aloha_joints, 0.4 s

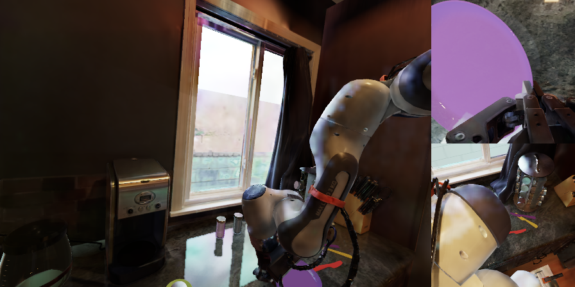R joints 32 11 -9 -147 -32 144 53, 376 109 33, -4 -36 -93, 2 93 -36, 4. Camera 41 577 528, 86 -51 -10, -50 -86 8
[0.562, 0.184, -0.158, -2.569, -0.554, 2.512, 0.917, 0.04]

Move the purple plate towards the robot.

[0.570, 0.203, -0.172, -2.577, -0.590, 2.557, 0.958, 0.00]
